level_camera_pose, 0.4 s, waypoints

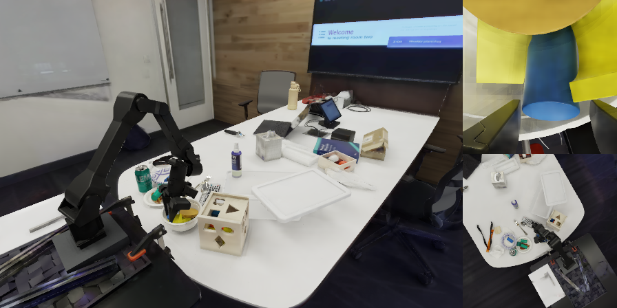R -235 571 656, -23 91 -34, 52 -18 -83, 38. Camera 638, -1 45 90, 100 2 0
R441643414477591466552482417038

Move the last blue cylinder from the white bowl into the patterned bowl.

R441643414477591466552482417023
